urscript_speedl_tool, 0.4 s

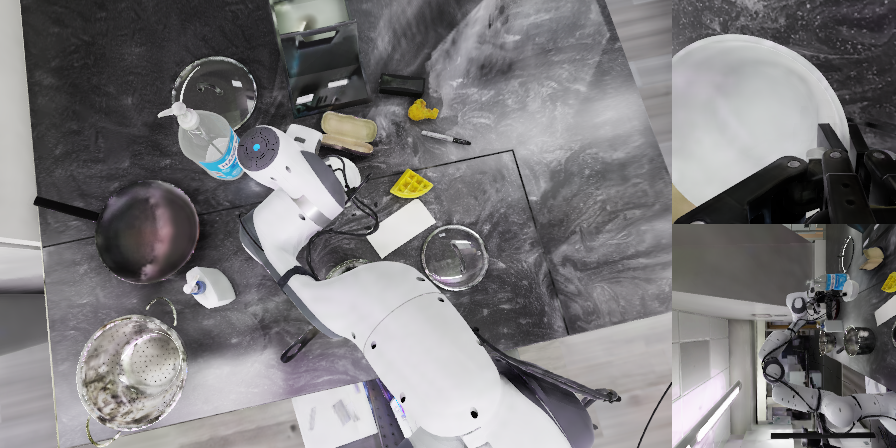R -63 819 210, 17 98 7, -90 18 -38, 6. Camera 935, -2 99 15, 100 2 0

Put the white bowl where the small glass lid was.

speedl(in_tool([-0.053, 0.080, 0.042, 0.00, 0.00, 0.00]), a=5)
rq_move(255)
